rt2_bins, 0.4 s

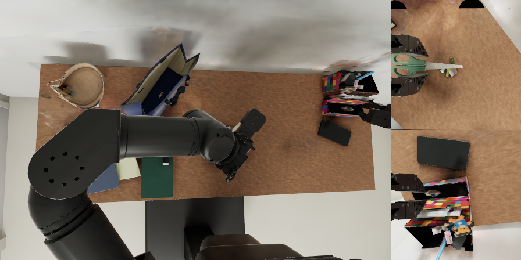R 437 -579 105, 32 -17 -93, 93 -16 34, 17. L 316 -9 117, 12 -11 -99, -63 -77 1, 38. Camera 301 204 848, 7 -16 -99, -1 -99 16

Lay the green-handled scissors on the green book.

0 124 164 126 132 134 126 184 115 157 128 133 133 150 255
